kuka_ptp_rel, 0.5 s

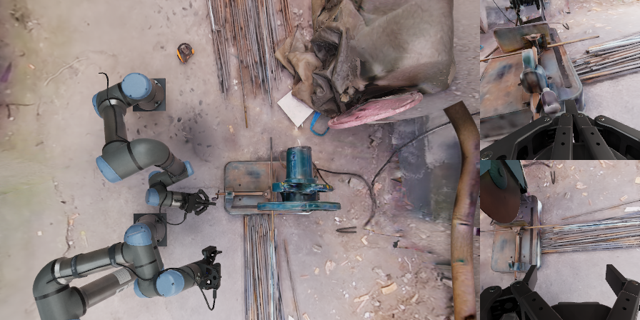R joints -73 -55 -112 -78 82 16, 374 -395 545, 45 -2 -89, -3 -100 1, 87. L joints -155 -138 -118 32 136 -35, 311 -205 153, 86 -15 -48, -18 -98 0, 0. Camera 502 -28 2009, -3 2 -100, 100 -1 -3

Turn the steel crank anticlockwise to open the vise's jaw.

L: PTP_REL {A1 3.89, A2 4.38, A3 -10.68, A4 8.88, A5 -2.92, A6 3.63}
L: GRIP(0.0)
